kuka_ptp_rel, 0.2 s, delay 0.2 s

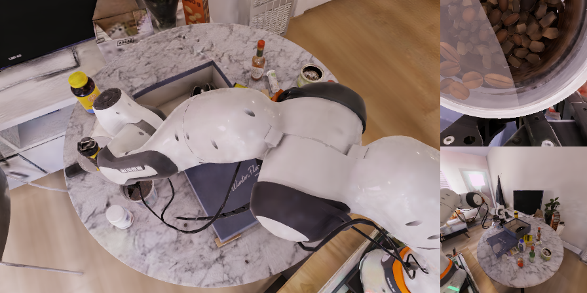R joints 26 58 -6 -77 9 128 98, 637 269 42, -14 0 -99, 98 16 -14, 26. Camera 240 320 884, 35 -28 -89, -65 -76 -1

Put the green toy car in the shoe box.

PTP_REL {A1 -0.03, A2 0.03, A3 -0.10, A4 2.45, A5 -0.12, A6 -2.41, A7 0.28}
GRIP(0.4)
